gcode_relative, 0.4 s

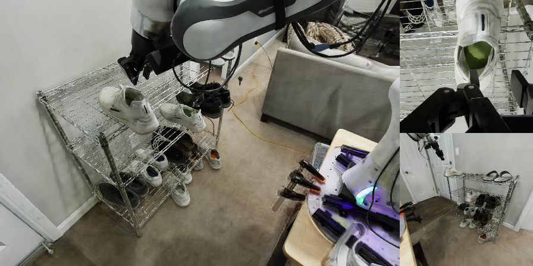R 667 346 349, 44 -3 -90, 5 100 0, 36. Camera 220 673 661, 42 -58 -70, -79 -61 4

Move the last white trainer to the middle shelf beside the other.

G91 G1 X0.7 Y-1.4 Z-1.2 A0.0 B0.2 C0.1 S36.0
